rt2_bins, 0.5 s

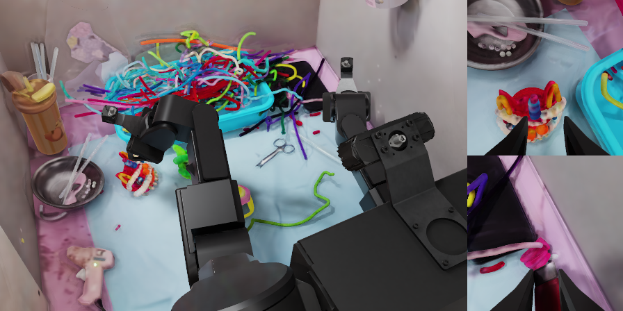R 522 -322 53, 58 -43 -69, -51 -86 11, 22. L 569 168 95, 42 38 -82, 80 -57 15, 32. Camera -147 288 929, 57 -28 -77, -43 -90 0

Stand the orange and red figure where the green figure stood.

0 128 128 128 128 128 128 212 128 127 127 128 128 128 177
